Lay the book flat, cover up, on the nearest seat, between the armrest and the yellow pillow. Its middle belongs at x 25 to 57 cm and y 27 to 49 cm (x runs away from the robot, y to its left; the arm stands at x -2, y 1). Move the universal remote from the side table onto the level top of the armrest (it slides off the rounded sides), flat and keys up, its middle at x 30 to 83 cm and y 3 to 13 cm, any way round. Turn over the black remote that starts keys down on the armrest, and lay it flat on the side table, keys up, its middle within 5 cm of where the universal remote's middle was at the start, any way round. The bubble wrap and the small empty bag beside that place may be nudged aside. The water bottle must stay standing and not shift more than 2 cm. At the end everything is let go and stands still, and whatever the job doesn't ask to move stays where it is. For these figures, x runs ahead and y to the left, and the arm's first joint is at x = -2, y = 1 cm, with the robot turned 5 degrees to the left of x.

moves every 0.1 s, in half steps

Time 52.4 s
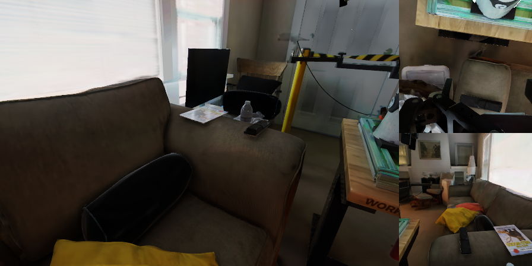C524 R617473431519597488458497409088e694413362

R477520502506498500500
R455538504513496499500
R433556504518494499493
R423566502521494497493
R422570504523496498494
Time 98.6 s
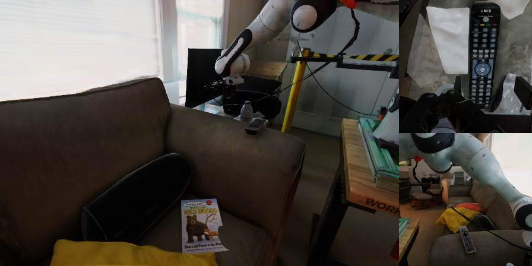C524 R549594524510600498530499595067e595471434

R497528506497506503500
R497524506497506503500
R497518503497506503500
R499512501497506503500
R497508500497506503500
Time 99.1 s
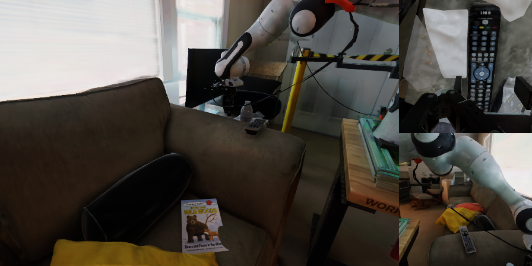C524 R549596525510600498530499595067e595473435

R499506499497506503500
R500506500497506503500
R501506499499506501500
R503504500
hold
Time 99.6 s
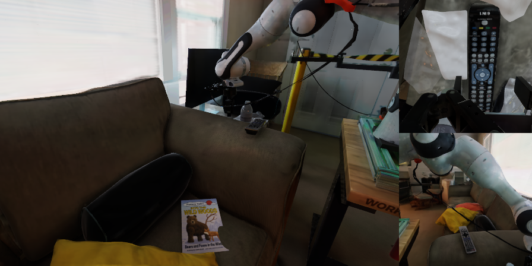C524 R549597525508600497532500595067e596474436

hold
hold
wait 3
R503524500
R504546502500496500500
R503570503
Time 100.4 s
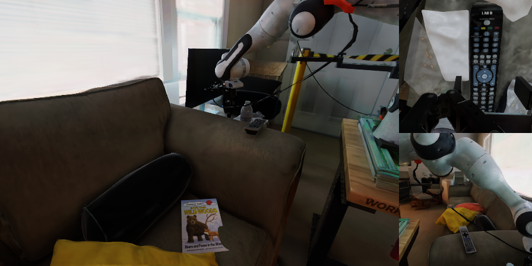C524 R549600524509600497532500595067e596476437

R504586507500494500500
R501582510
R498572513
R495558513
R492548512
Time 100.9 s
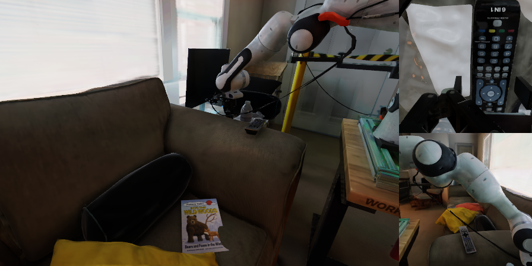C524 R550614524509599496530501595067e597487439

R492530512
R492516510
R492506510
R494500508
R495500507
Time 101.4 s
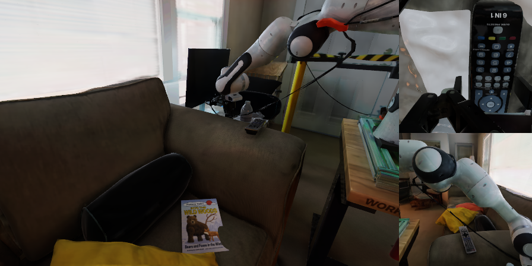C524 R549616525509600497530500595067e598491440

R498500504
hold
hold
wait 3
R501500501501498499492
R501500501501498499492
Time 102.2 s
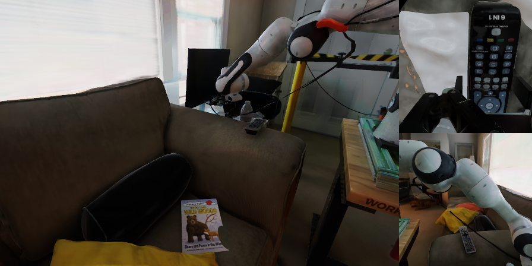C524 R549617525508600497530501595062e599491440

R501500501501498499494
hold
hold
hold
hold
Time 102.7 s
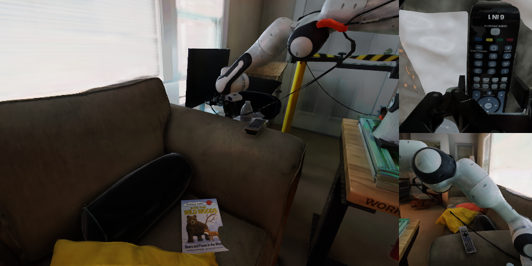C524 R549617526509600497530500596059e599491440

hold
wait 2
R500500497500500500460
R500500497500500500460
R501500499500500500460
R501500499500500500460
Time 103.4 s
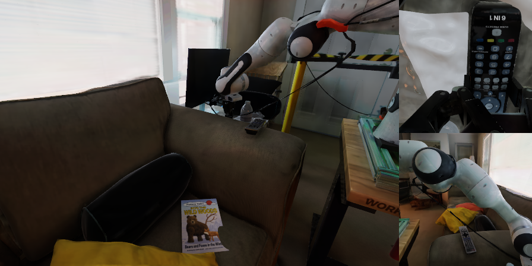C524 R549617526509600498529500596048e598491440

R501500499500500500460
R501500499500500500460
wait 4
R503486500
R503472503
R504440507
R505408509
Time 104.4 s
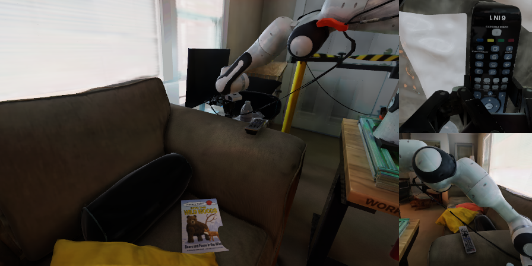C524 R549615527508600499530499596048e598489440

R508374512
R511352512
R514382501494500497490
R517420489492500497490
R519458482492500497490
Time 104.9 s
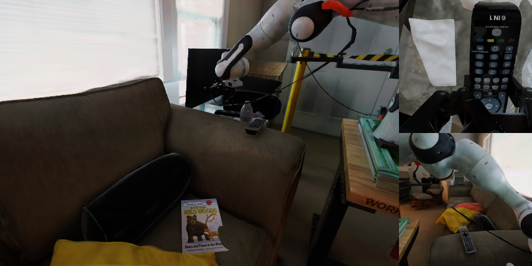C524 R548597530507600500530498595048e597477439

R519482482493498495490
R516488485494498497490
R512486489
R507482493
R504480496
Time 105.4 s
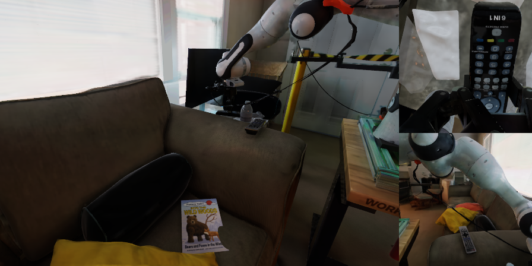C524 R550597529508600498530500595048e597475438

R503484497
R503492500
hold
R501506501
R501506501
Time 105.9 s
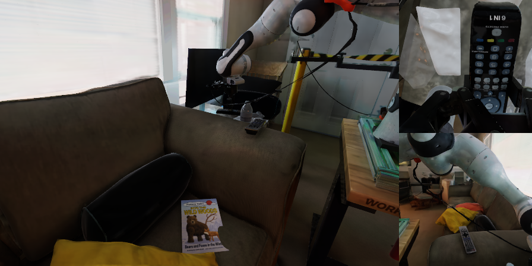C524 R550595528508600497530501595048e597473438

R499506501
R497504503
R497504506
R497504506
R498504504
R498504504
R498504504
R497504506
R497504506
R497504506
R497502506
R497502506
R496500504
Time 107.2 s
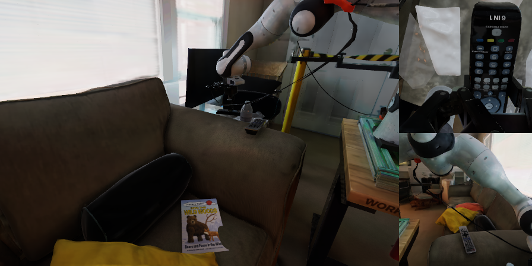C524 R550595528508600497529500596048e597473438

hold
hold
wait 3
R500470500
R501438501
R500392500
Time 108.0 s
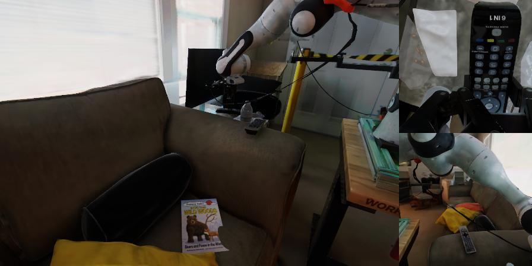C524 R550592530508600499529499596048e597472438

R500352494
R498330472
R498322450493500498490
R492358420492498497490
R488396398492496497490
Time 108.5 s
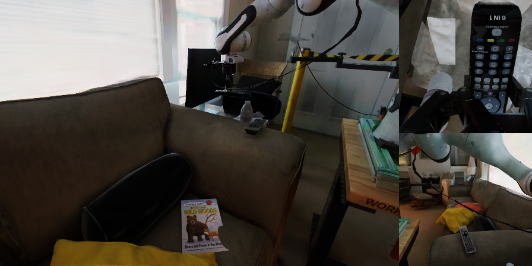C524 R545565531507600501527497596048e597458433

R485430386492496497490
R497460402493498495490
R497476402493498495490
R495486402494498497490
R488488395496496498490
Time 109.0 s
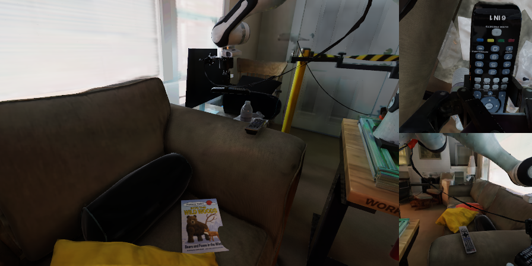C524 R540560516509600499523499597048e596448424

R491488410
R487488406497496500490
R486488405
R482488397497496500490
R488488413
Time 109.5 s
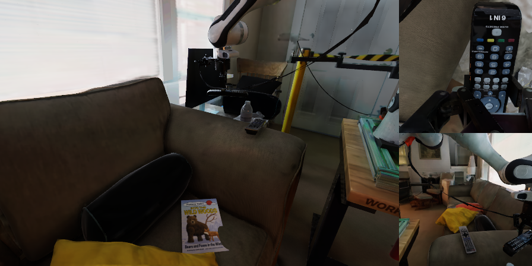C524 R534560502509600499519499598048e594444417

R487488409499496501490
R484488406499496501490
R482488397499494501490
R487488412
R484490406497496500490
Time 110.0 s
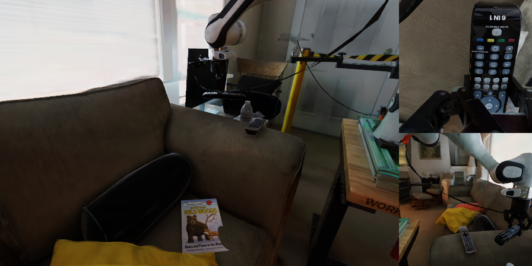C524 R528560489510600500515498599048e593440409

R483492404496496501490
R479494397497496503490
R486492413
R487506414499496501490
R488522416497496500490
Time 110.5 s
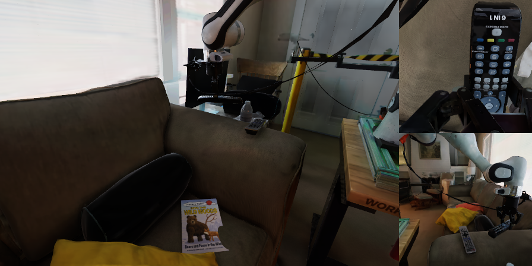C524 R522562475509600501511498599048e592439403

R487534414497496500490
R495528432
R501538456
R505544476
R509548486
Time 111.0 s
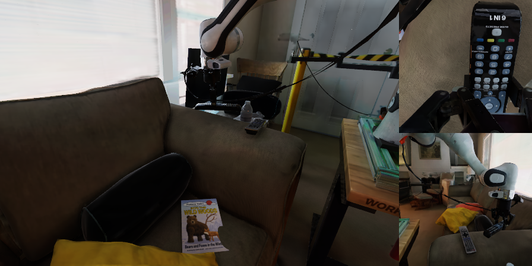C524 R520569467510600501508498600048e590440401

R509548489
R505542487
R502530487496504504490
R498522486496504504490
R495518486494504505490
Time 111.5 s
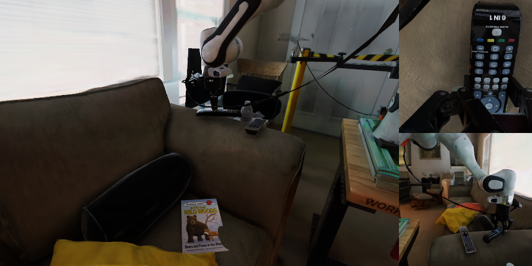C524 R521576467511599502508497600048e588444401

R495518486494504505490
R495520486494504505490
R495522486494504505490
R495518486493504504490
R495512486494502503490
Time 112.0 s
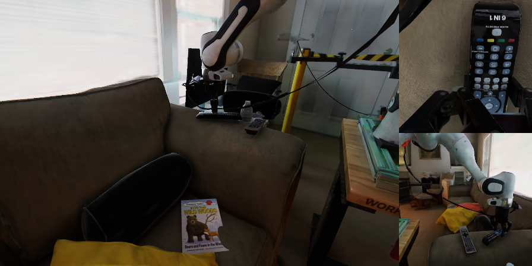C524 R521579467511599502508497600048e588445402

R494506487496502504490
R492504485496502504490
R494502487496502504490
R494502487494502503523
R495502488494502503523
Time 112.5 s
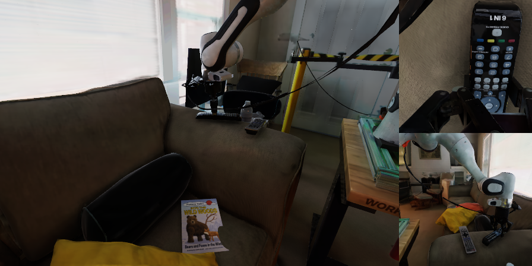C524 R521579466510599501509498600051e588446402

R498502491494502503523
R500500494497502503515
R502498496499500501506
R503498497
R502498496
R503496497
R501496499
R503496500
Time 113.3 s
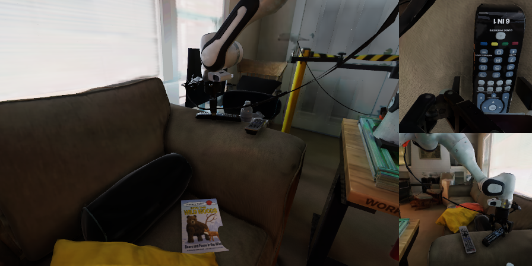C524 R520580466509600500510499600071e588446402

R503496500
R504498499
R504498499
R504498499
R504500499
